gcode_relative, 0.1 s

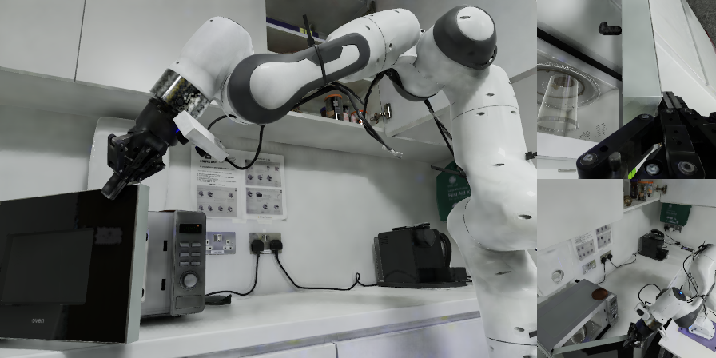R 214 629 245, 38 50 -78, -79 62 1, 0. Camera -349 605 119, 88 -40 26, -40 -91 -4

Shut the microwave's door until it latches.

G91 G1 X9.7 Y-8.4 Z-0.9 A0.3 B-0.2 C-1.8 S0.1
